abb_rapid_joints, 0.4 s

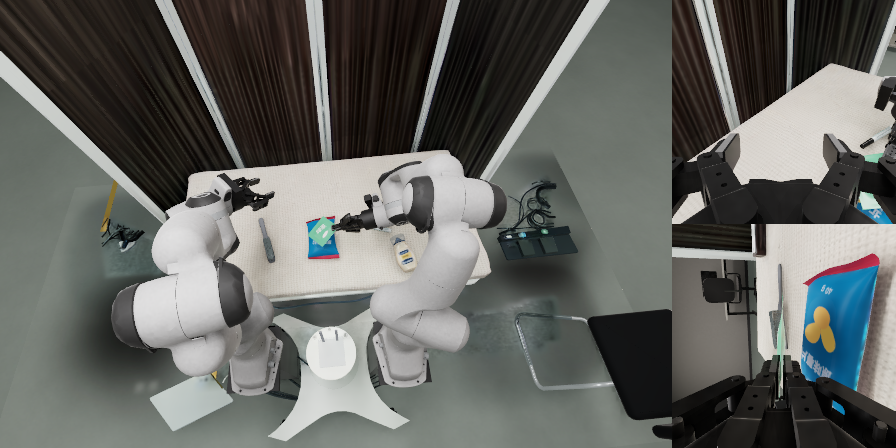R joints -27 22 25 -143 75 116 -115, 397 -52 106, -3 94 -34, 0 -34 -94, 4. L joints 26 -21 -16 -157 -98 125 86, 473 188 285, 61 -67 -43, -74 -67 0, 70. Camera -180 -47 1235, 47 0 -89, -5 -100 -2
T_ROB_R: MoveAbsJ [-26.7,22.0,24.5,-143.1,75.0,115.7,-115.1], vmax, fine, tool0;
T_ROB_R: g_MoveTo 3.7;
T_ROB_L: MoveAbsJ [25.9,-20.8,-15.9,-157.4,-97.7,125.3,86.2], vmax, fine, tool0;
T_ROB_L: g_MoveTo 70.4;

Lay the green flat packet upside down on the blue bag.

T_ROB_R: MoveAbsJ [-26.6,22.9,24.4,-142.7,75.0,116.1,-115.6], vmax, fine, tool0;
T_ROB_R: g_MoveTo 0.3;
T_ROB_L: g_MoveTo 70.5;
